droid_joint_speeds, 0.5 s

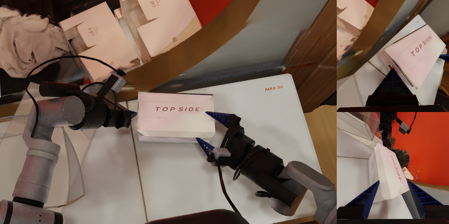R joints -2 -53 35 -107 7 -2 -89, 400 -150 142, 72 62 -32, 65 -42 64, 82. L joints -51 23 -23 -55 70 67 121, 486 33 101, 16 -64 -75, -70 -61 36, 0. Camera 130 -2 1168, 31 -6 -95, -18 -98 0

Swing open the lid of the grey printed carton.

[-0.08, -0.29, -0.03, -0.32, -0.20, 0.23, 0.18, 0.22, 0.00, -0.01, -0.01, 0.00, -0.01, -0.01, -0.01, 1.00]
